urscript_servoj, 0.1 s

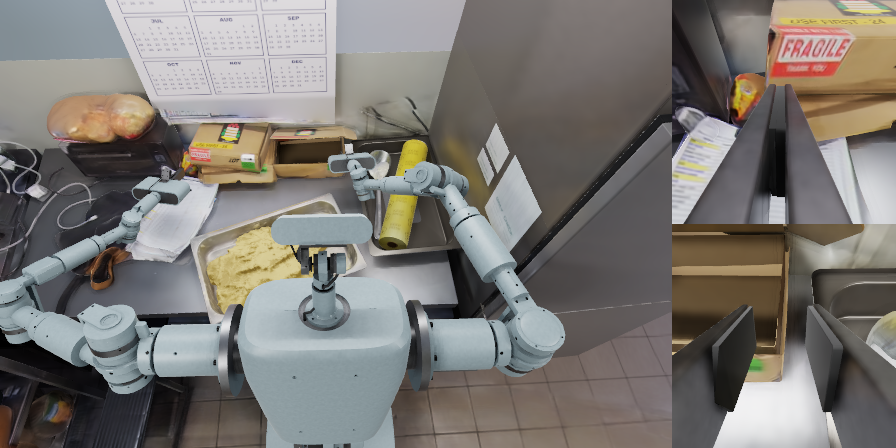R joints 17 106 -55 -44 -128 -33 -74, 820 -80 119, 79 8 -61, 10 -100 -1, 33. L joints 3 27 6 -86 27 14 -113, 713 514 157, 89 -18 -42, -19 -98 1, 0. Camera -198 -9 1271, 52 -2 -85, -2 -100 1
servoj([0.2987, 1.8509, -0.9584, -0.7740, -2.2268, -0.5832, -1.2965]) # right
rq_move(161) # right
servoj([0.0565, 0.4779, 0.1020, -1.4953, 0.4630, 0.2520, -1.9695]) # left
rq_move(255) # left

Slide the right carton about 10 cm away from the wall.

servoj([0.2580, 1.8468, -0.9098, -0.7070, -2.2256, -0.5797, -1.3777]) # right
rq_move(159) # right
